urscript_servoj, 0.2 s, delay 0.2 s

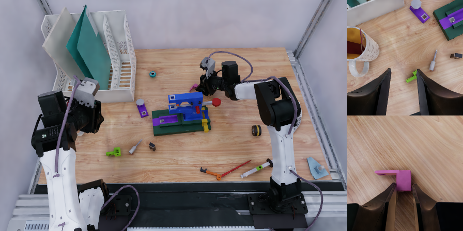R joints 16 131 80 19 -34 -18, 518 -67 21, 52 73 -44, 81 -59 -2, 19. L joints 16 44 56 -51 28 24, 229 301 239, 78 -26 -57, -34 -94 -4, 31. Camera -200 51 920, 53 0 -85, -1 -100 -1
servoj([0.2780, 2.2810, 1.3935, 0.3389, -0.5890, -0.3056]) # right
rq_move(196) # right
servoj([0.2826, 0.7698, 0.9743, -0.8890, 0.4879, 0.4201]) # left
rq_move(159) # left

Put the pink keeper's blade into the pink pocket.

servoj([0.2184, 1.9714, 1.3339, -0.0846, -0.6367, -0.2449]) # right
rq_move(255) # right
rq_move(160) # left
